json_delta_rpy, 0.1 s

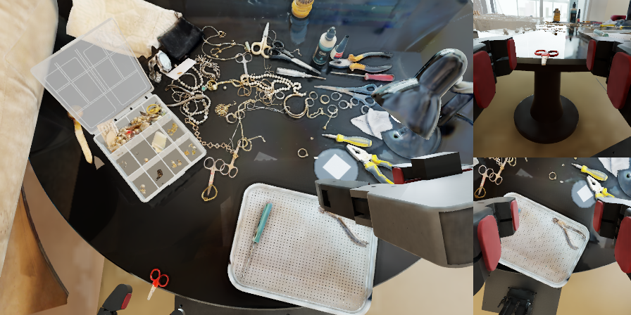R 363 -127 246, 30 6 -95, 17 -98 -1, 106. L 170 249 20, 91 -41 -9, -41 -91 -2, 106. Camera 253 93 753, 30 -3 -95, -2 -100 3

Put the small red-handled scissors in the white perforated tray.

{"left": {"position": {"x": 0.3, "y": 0.7, "z": -0.9}, "rotation": {"roll": 0.1, "pitch": -0.2, "yaw": 0.1}}}
